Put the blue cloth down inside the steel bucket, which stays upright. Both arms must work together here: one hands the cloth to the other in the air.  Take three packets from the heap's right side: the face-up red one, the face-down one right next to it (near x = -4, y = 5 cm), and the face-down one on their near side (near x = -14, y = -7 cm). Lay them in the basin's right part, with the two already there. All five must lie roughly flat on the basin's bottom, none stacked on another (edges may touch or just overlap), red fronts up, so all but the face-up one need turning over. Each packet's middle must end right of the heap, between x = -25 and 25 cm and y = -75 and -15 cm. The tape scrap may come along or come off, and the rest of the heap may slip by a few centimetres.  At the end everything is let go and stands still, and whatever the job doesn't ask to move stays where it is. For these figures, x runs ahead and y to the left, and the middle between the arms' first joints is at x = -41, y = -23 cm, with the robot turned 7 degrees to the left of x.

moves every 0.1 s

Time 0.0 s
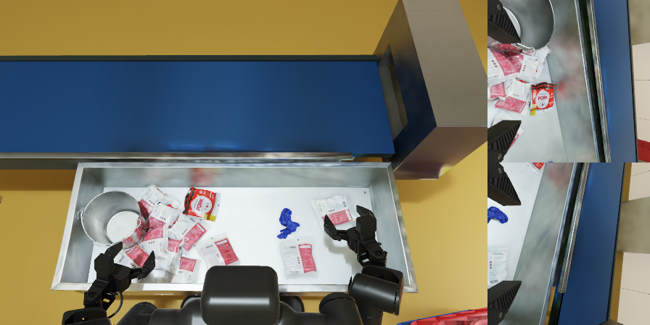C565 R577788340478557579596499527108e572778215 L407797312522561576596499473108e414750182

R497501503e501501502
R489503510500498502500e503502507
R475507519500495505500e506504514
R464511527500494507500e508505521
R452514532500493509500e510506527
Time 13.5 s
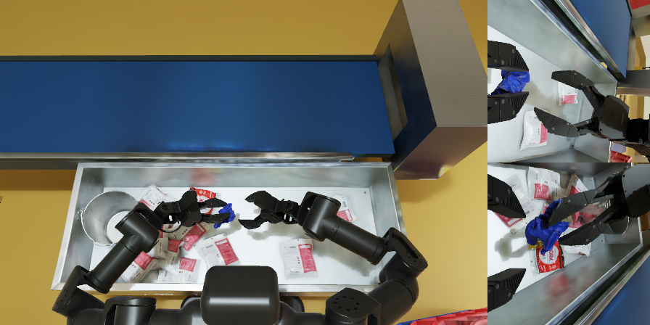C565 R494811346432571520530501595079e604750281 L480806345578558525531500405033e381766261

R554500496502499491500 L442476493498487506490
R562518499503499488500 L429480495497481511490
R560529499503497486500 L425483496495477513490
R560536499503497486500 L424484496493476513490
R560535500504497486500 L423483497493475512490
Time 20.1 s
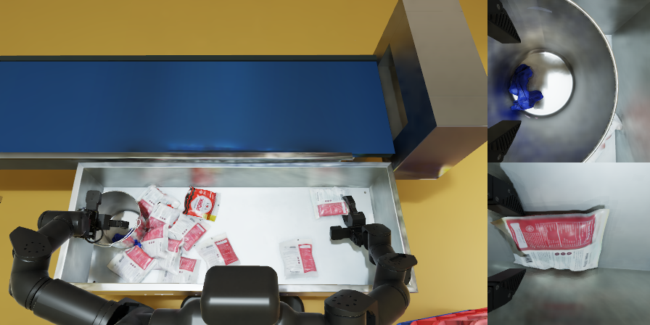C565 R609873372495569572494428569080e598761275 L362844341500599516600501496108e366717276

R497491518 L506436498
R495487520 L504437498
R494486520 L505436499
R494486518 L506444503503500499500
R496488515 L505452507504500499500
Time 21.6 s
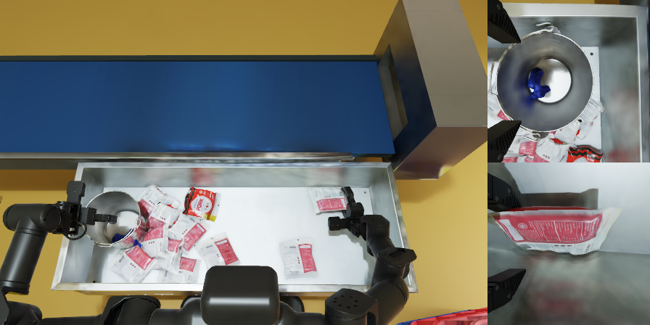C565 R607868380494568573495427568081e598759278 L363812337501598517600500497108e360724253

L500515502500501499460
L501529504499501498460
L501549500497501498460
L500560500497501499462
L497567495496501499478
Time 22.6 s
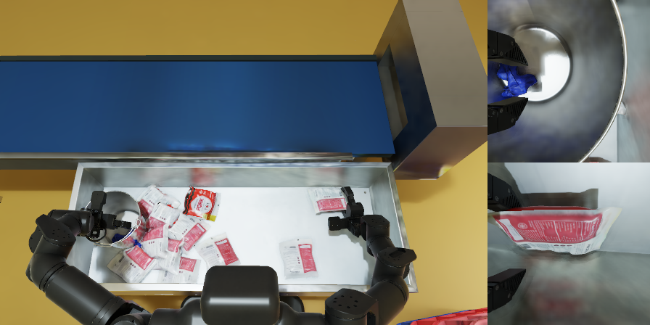C565 R607868380494568573495427568081e598759278 L369859344517598514598484491050e374725289

L506544496498502494500
L503538495498501497500
L502529498
L501523499
L500517499
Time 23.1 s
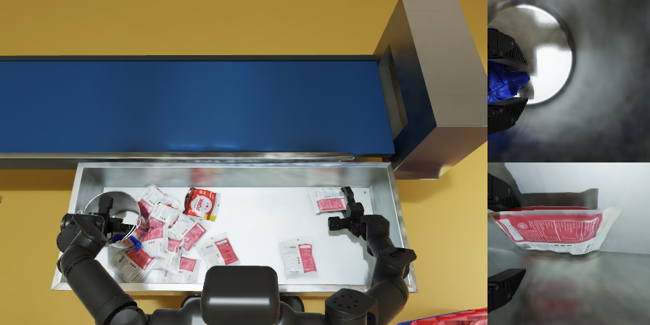C565 R607868380494568573495427568081e598759278 L372873344522597513597479490050e383741294

L501515497
L499510495
L499505494
L499502495
L499502496
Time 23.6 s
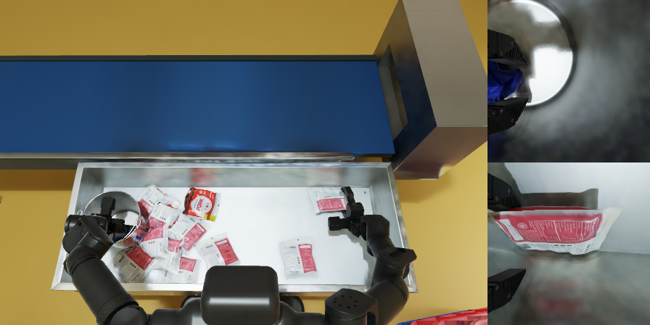C565 R607868380494568573495427568081e598759278 L372876344521597513597480490051e385745294

L498501497
L498501497
L499501497
L499501497
L499501498
L499501498
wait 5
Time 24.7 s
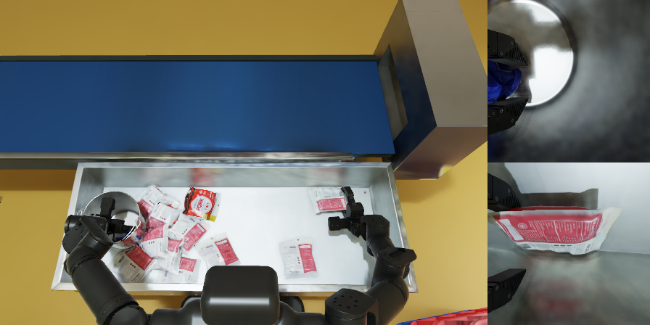C565 R607868380494568573495427568081e598759278 L372877344521597512597480490051e385746293

hold
hold
L500500500500500500460
L500500500500500500460
L500500500500500500468
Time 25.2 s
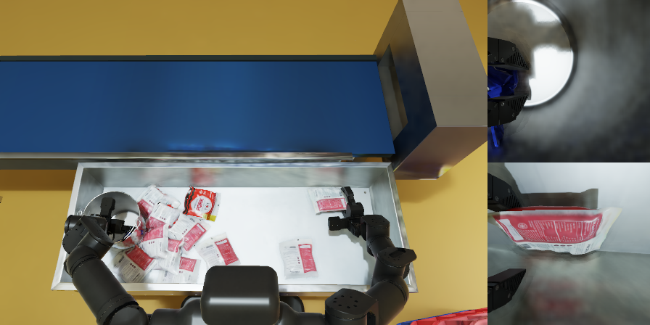C565 R607868380494568573495427568081e598759278 L372877343522597512597480490038e385746293

L500500500500500500473
L500500500500500500473
L500500500500500500473
hold
hold
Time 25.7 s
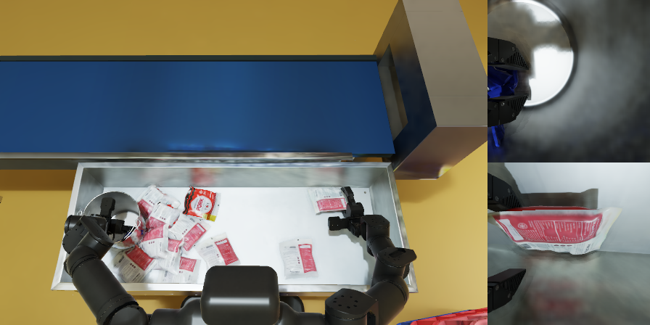C565 R607868380494568573495427568081e598759278 L372877343522597512597480490038e385746293

L499500503501500501490
L497499506502499502490
L496499509503498503490
L495498512504497503490
L496498512504497503490
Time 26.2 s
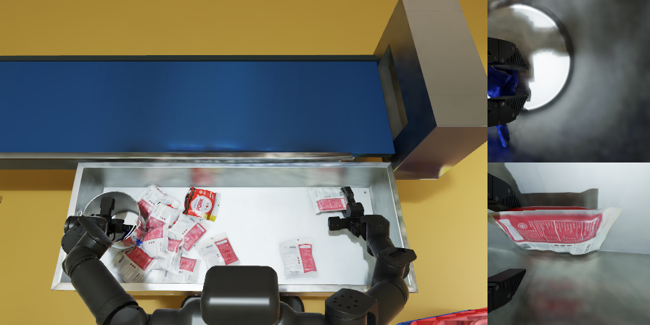C565 R607868380494568573495427568081e598759278 L370877345517597515598484492038e385745293

L497498511504498503490
L500498509503499501490
L501498507
L501498506
L501498506
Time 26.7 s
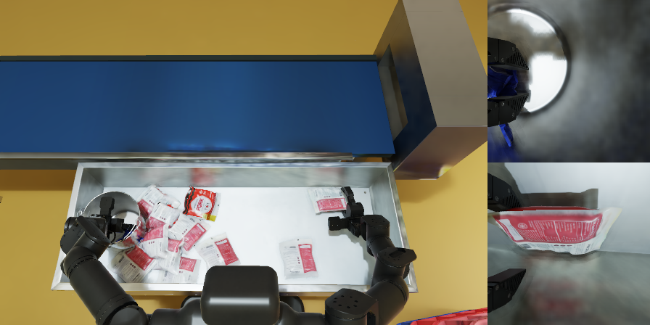C565 R607868380494568573495427568081e598759278 L369877346515597517599486493038e384744293

L502498506
L502498505
L502499505
L501499503
L501499502
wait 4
L497500505502500502490
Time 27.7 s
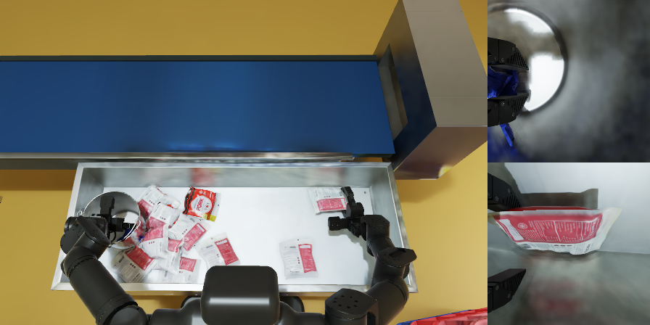C565 R607868380494568573495427568081e598759278 L370877348515597519599486493037e384744293

L495500509503501504490
L492500513504501506490
L490500516505501507490
L492500514505502506490
L493501510503501505490
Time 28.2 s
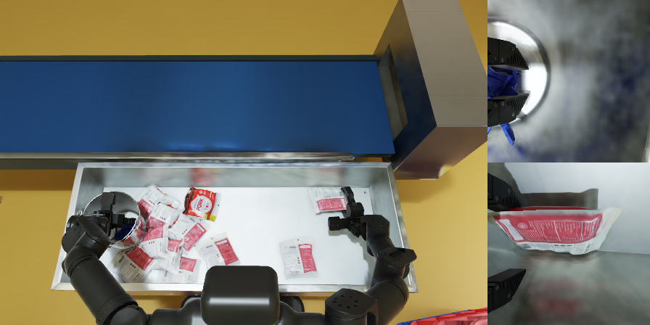C565 R607868380494568573495427568081e598759278 L366876356506596527599496491037e385744294

L495502504501500503490
L497502500
L498502497
L498502497
L498502497
L498502497
L498502497
L499502497
L499502497
L499502497
L499502497
L498502497
L499502497
R500500499500500500460 L499502497499500501526
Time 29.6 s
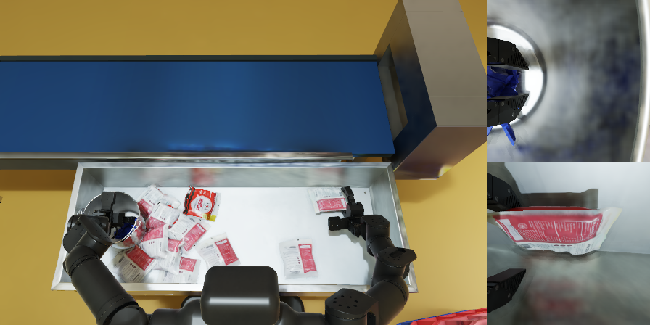C565 R607868380494568573495427568077e598759278 L365876357505596528600498491039e385745294

R500500498500500500460 L499502497499500501526
R500496494500500500460 L499502497499501500521
R499492489500500500460 L500501499500501500509
R500486485500500500460 L498491497
R500482483499499501468 L499481495
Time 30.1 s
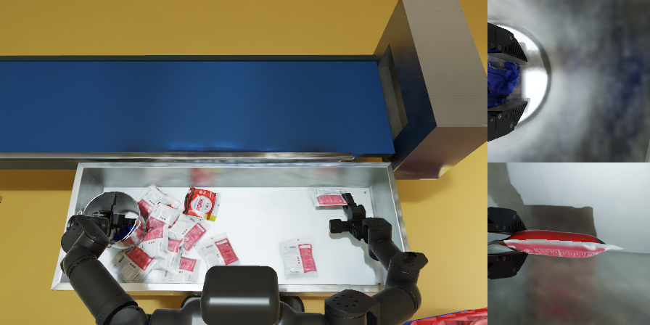C565 R607863376494568573495427568024e605754273 L365875354504596527599499490062e383741292

R500481486499499501476 L498466494
R501481489500500500478 L501456493
R499490494500500500479 L501442491499499499500
R499497497500500500479 L503432490
L504425494500499498500
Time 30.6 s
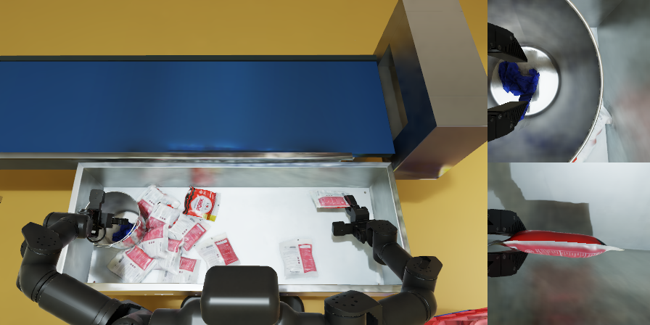C565 R607858372494568573494427568021e612748268 L363852348502597524600500490062e369720282

L504425494499499498500
L504424496500499499500
L504423498501499499500
L529440503
L551453513503499498500
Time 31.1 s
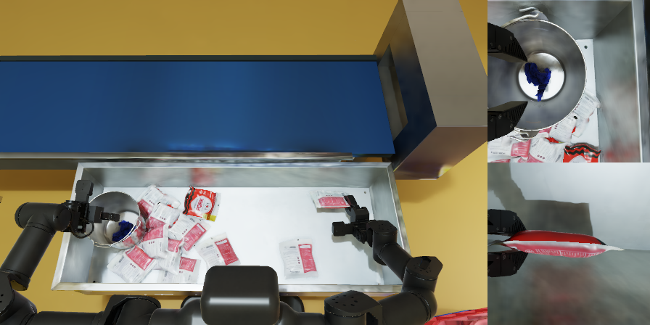C565 R607857372494568573495427568021e612748268 L370817342503598520600499493062e360717259

L564477512e503482516
L567495512
L565517510501503499500
L559531511502504498500
L549545511502504497500
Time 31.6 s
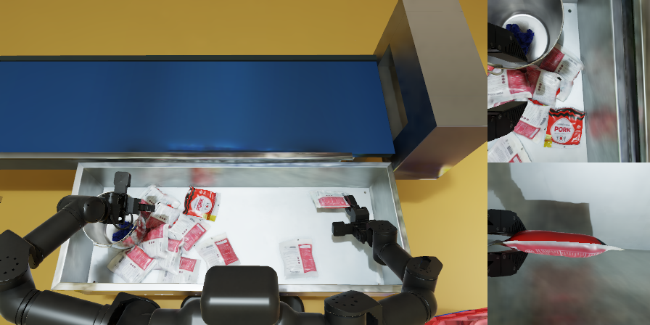C565 R607857372494568573495427568021e612748268 L402820352506597525599496490062e365709274

L542552514504505496500
L534558515505505496500e522523540
L531560515504505495500
L530560517504504495500
L529559518505504496500
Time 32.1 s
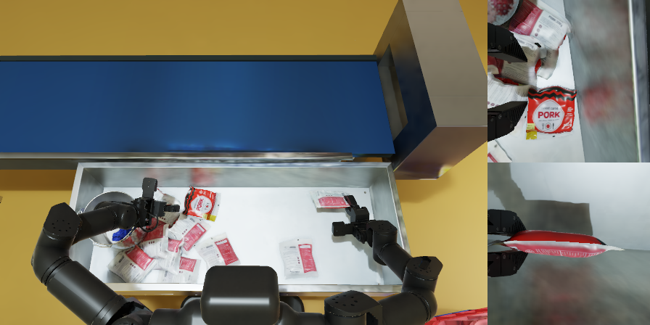C565 R607857372494568573495427568021e612748268 L420847362516593534598490481062e377719294

L524550514505504496500
L519541511504504497500
L509522507
L503506503
L499499504
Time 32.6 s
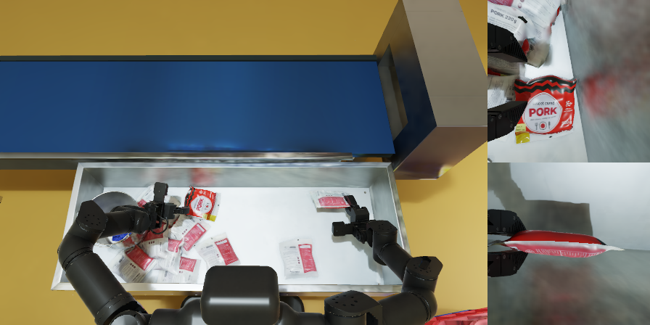C565 R607857372494568573495427568021e612748268 L426861365520591537596488477062e386731301

L500499503
L501499503
L501499502
L501499502
hold
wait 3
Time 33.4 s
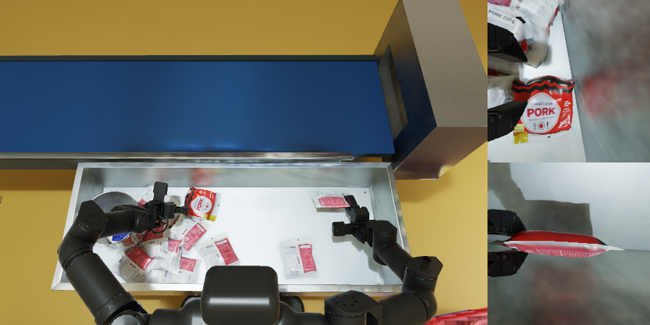C565 R607857372494568573495427568021e613747268 L426861366521590537596488477062e386731301

R497493496495500500490 L500500500500500500460
R494486492490500500490 L500500500500500500460
R486475490487503500490 L506505504500500500460
R480470486484507500490 L513511508500500500465
R470469484483513502490 L521517512500500500477
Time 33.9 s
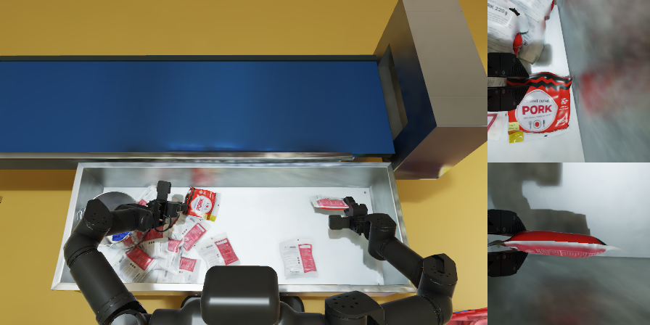C565 R603850364501584554502446584021e617738266 L430863369521590537596487477006e389734303

R467469483483518502490 L522522514500500500489
R460474483484523504490 L514520508
R457479485484527506490 L503517502
R452488487484530509490 L497513500
R454492491486534510490 L499510500
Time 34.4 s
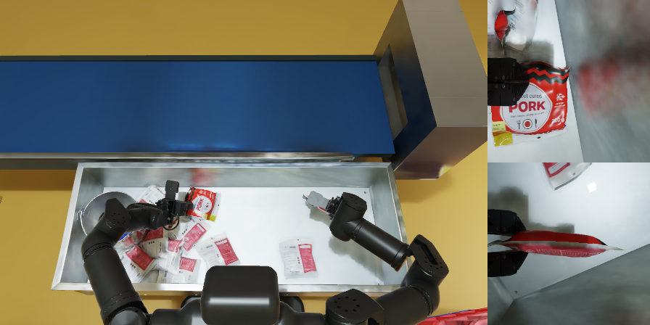C565 R587841352513597519549477584021e612742276 L435871372521590538596487476000e398741306

R456496493487537512490 L509506499
R457499494488539514490 L519504497499499500500
R459503494490540517490 L533503496
R461501494490545519490e478509518 L542503495499500498500
R456500496491550523490e482518503 L546502494
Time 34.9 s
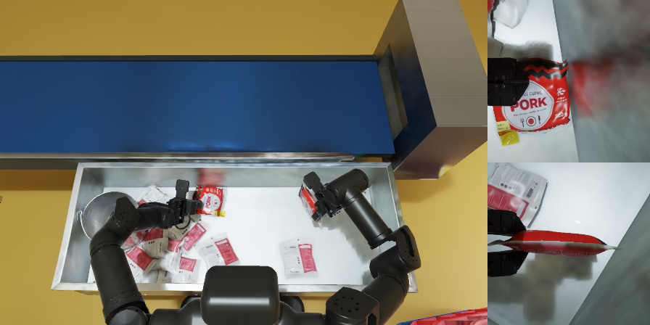C565 R571842349498600500589502546021e599752285 L447872374521590539597487478000e404744308

R451502496491553527490e489524488 L545503493498499498500
R453510497493553529490e498527472 L545503493
R460518497495550529490e503529459 L544503493
R474529497498538525490e502527457 L542503494499500499500e518512500
R481534496501526519490 L542503494499499498500e518513499
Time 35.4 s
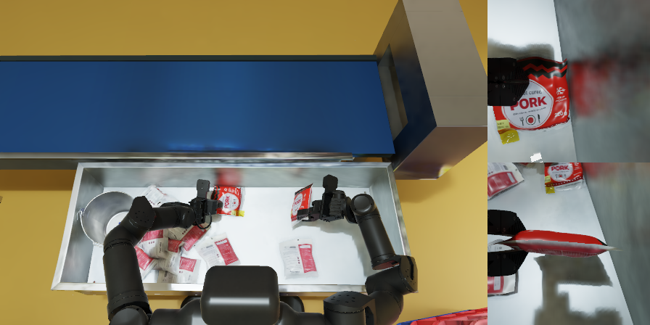C565 R554848349461591509590540481020e598761274 L467872373522590538597485479000e412747310

R483531504504516518490 L543504494
R486532506506510518490 L544504493
R495528508505506514490 L543504493498500499500
R497523506504502512490 L542504493498499498500
R498513504502500506490 L534504493
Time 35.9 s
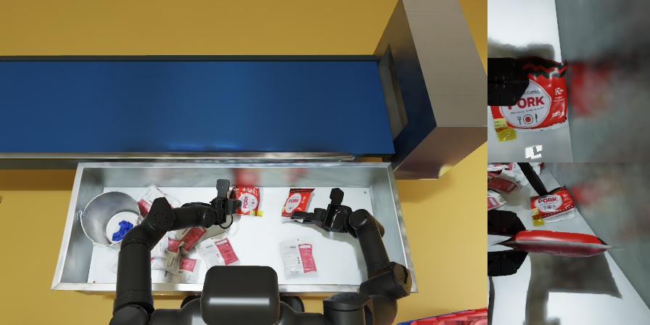C565 R548860353438574526569567472020e594766271 L488872374524589539597482482000e425752310

R500506500 L527504493
R498502500 L513504494e507509495
R498502499 L504504494e499507495
R498502499 L498504496
R498502499 L497504496
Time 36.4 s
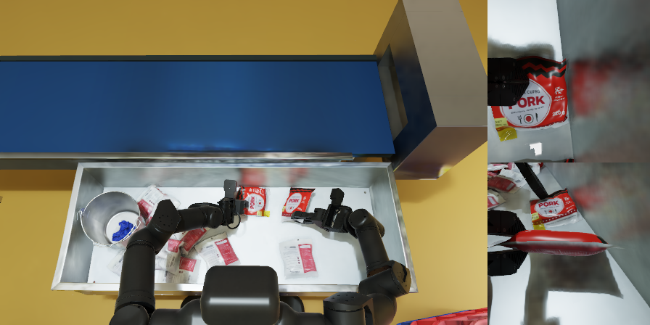C565 R549862354438574526569567472020e594766272 L496872373525589538596481482000e430755309

R498501499 L497504496
L497504496
L497504496
L497503496
L497503497
L497503497
L498503497
L498503497
L498503497
L498503497
L498503497
L498503497
L498503497
L498503497
L498503497
L498503497
R500502500500500500540 L498497497
R500504500500500500540 L498491497
R505511499500500500540 L500479499
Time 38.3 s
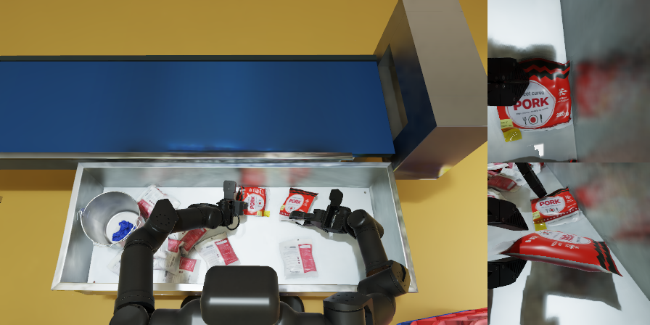C565 R548864353438574525569567472049e593766273 L495871371524590537597482482000e427753309

R511517498500500500532 L502469503
R516521495499501499520 L505457504
R518522494500501499511 L507451501501500498500e473479506
R521515492 L521465482499504494500e478490501
R525508490 L534482464497507491500
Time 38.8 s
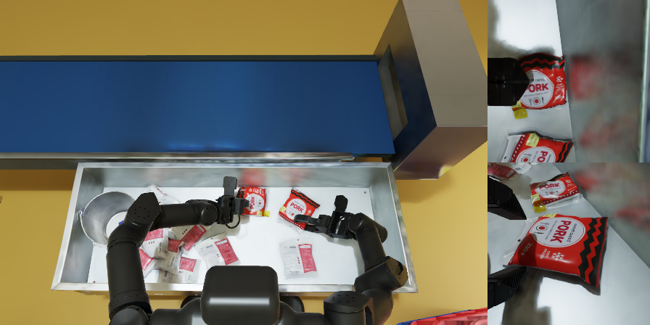C565 R556872350437574525568568472074e592766275 L499855365528589534595478479000e417746311

R528498491 L539497451496509490500
R530492490 L538503451496509490500
R520474493 L536507450495508491500
R513460496 L537507449495508491500
R512462480501491501500 L538506449495509491500
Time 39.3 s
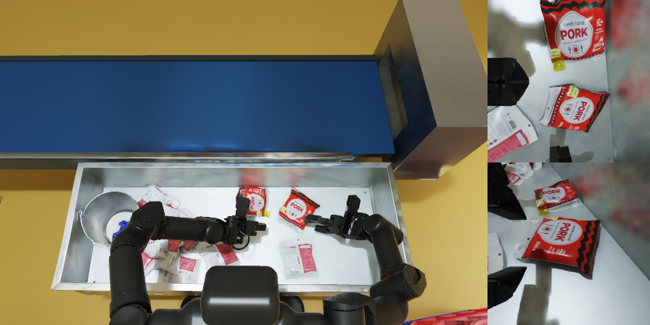C565 R564863347438574525569567471074e600762270 L516857342546586523587462468000e418751309

R514472462501484501500 L537507449494508491500
R517493446500478500500 L537507450494508491500
R514507437500473500500 L536508451495508491500
R512512443499477500500 L529506460496506493500e511520487
R510509456499481500500 L523505468496505495500e509518487
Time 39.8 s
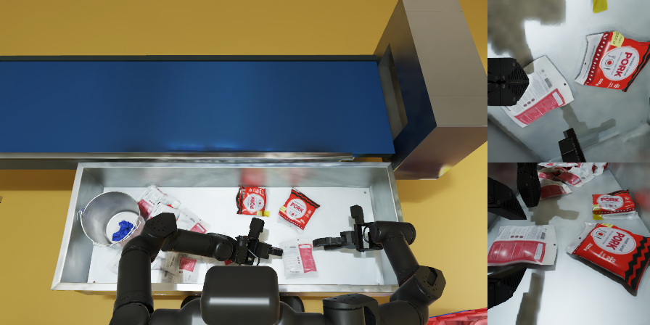C565 R571859320430572499571570502074e610753265 L535862315561579505574446461000e425760304

R507506477499490499500 L515500486498502496500
R503502494 L507497500
R502499501 L502497505
R503499501 L502497506
R503499501 L502497506
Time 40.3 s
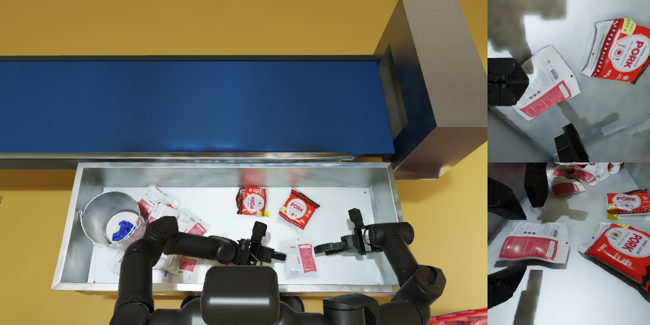C565 R571860316431572494572570506074e610752265 L537863311562578503572444460000e426763302

R503500500 L502497505
R503500500 L502498504
L501498503
L501499502
hold
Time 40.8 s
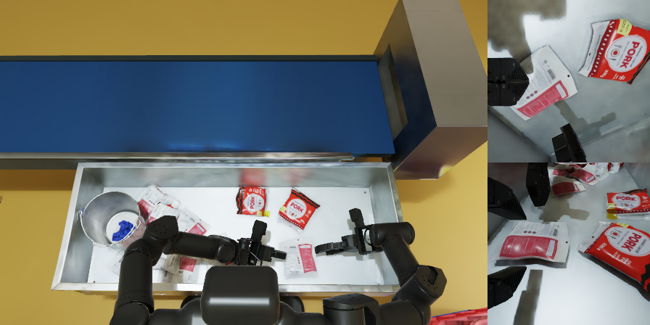C565 R572860316431572494572569506074e611752264 L538862313563578504572444460000e426763303

hold
hold
R500500500500500500485 L500508498
R500500500500500500485 L499517497
R497508499500500504488 L497527494
R494517498500500507495 L496532494
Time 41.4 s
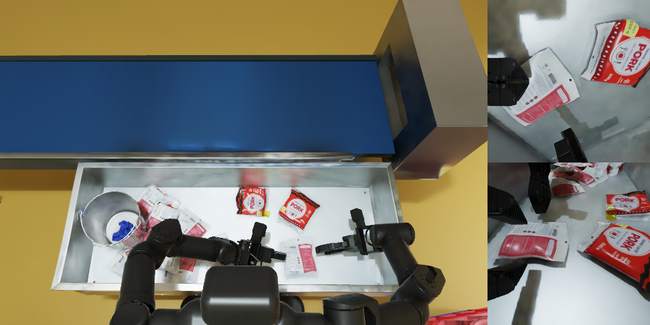C565 R572860317429571495570571506061e610753265 L538867313563577504572443460000e428765301

R488527495499500509500 L497526496
R485530495499500510500 L497519498e505512488
R484524497499500506500 L498513498e502510489
R483516499 L499510498
R480506501 L499506499
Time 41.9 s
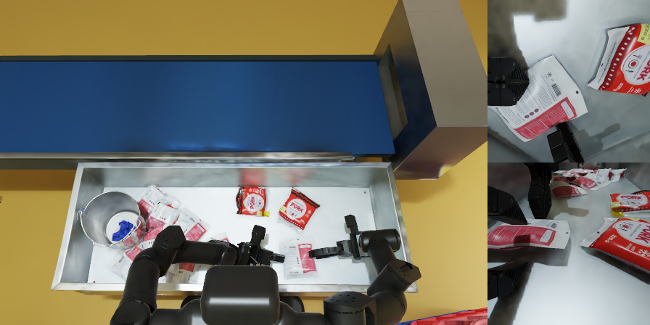C565 R566872315422562494562579505060e598763272 L537876312563577504572443460000e432770296

R477502499 L499503498
R477497498 L498503498
R481496498 L498503498
R485497498 L498502498
R487497499 L498502498e496505494
